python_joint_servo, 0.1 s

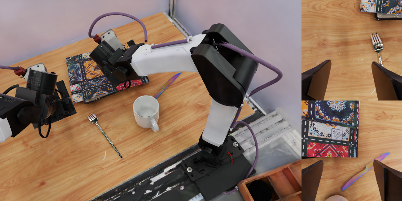R joints 32 92 61 -19 42 11, 373 -200 129, 75 -32 -58, -9 -92 39, 86. L joints -45 91 68 -31 -25 -33, 308 69 142, 66 -9 -75, -8 -100 5, 68. Camera -147 -38 721, 51 -23 -83, -46 -89 -4
right.servo_j([0.560, 1.613, 1.057, -0.330, 0.734, 0.198])
right.gripper.move(0.086)
left.servo_j([-0.792, 1.582, 1.182, -0.547, -0.428, -0.583])
left.gripper.move(0.068)

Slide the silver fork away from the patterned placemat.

right.servo_j([0.397, 1.695, 1.251, -0.544, 0.561, 0.568])
right.gripper.move(0.080)
left.servo_j([-0.927, 1.824, 1.421, -0.803, -0.464, -0.917])
left.gripper.move(0.047)
